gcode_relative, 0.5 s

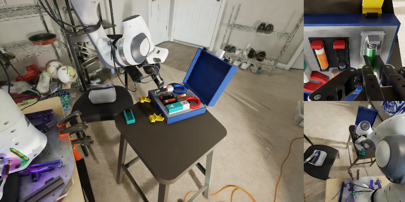R 595 17 12, 38 -8 -92, 15 99 -2, 14. Camera 223 -494 441, 41 65 -64, 86 -52 3

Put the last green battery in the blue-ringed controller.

G91 G1 X0.2 Y-0.4 Z0.0 A0.0 B0.0 C0.0 S0.3
